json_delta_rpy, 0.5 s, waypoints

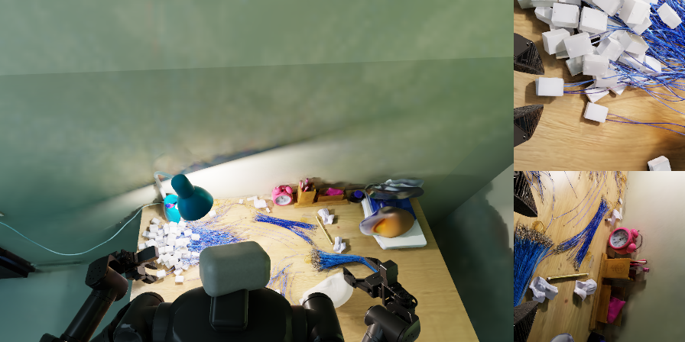R 271 -437 221, 74 34 -58, 40 -92 -2, 92. L 253 350 63, 10 -33 -94, -95 -31 0, 35. Camera -106 -42 1388, 56 -1 -83, 1 -100 3

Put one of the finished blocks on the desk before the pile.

{"left": {"position": {"x": 5.4, "y": -9.3, "z": -31.0}, "rotation": {"roll": 0.0, "pitch": 0.0, "yaw": -0.5}, "grip": 0.36}}
